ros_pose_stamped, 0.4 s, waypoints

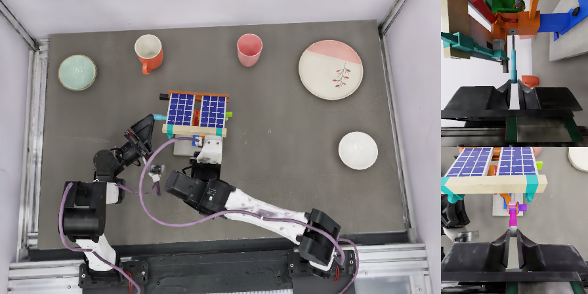R 277 17 180, 78 -7 -62, -13 -99 -5, 14. L 423 170 142, 60 -80 0, 1 1 -100, 15. Camera -14 -11 1441, 26 -1 -97, -5 -100 0
right_pose: {position: {x: 0.2770, y: 0.0167, z: 0.1799}, orientation: {x: 0.897, y: -0.069, z: 0.438, w: 0.005}}
right_gripper: {position: 0.0144}
left_pose: {position: {x: 0.4229, y: 0.1703, z: 0.1417}, orientation: {x: -0.220, y: 0.671, z: -0.670, w: 0.230}}
left_gripper: {position: 0.0145}

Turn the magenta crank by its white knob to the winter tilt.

right_pose: {position: {x: 0.2725, y: -0.0015, z: 0.1533}, orientation: {x: 0.909, y: -0.055, z: 0.412, w: 0.036}}
right_gripper: {position: 0.0000}
left_pose: {position: {x: 0.4227, y: 0.1703, z: 0.1416}, orientation: {x: -0.220, y: 0.671, z: -0.670, w: 0.229}}
left_gripper: {position: 0.0000}
